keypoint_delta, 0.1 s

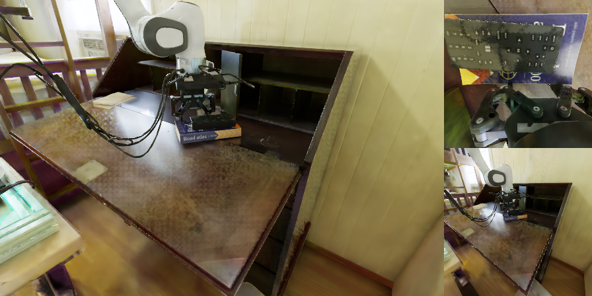R -88 290 685, 1 100 2, -95 1 -32, 81. Camera 289, 1 48 88, 100 -2 0

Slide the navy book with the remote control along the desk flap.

R488495458499495519524504487
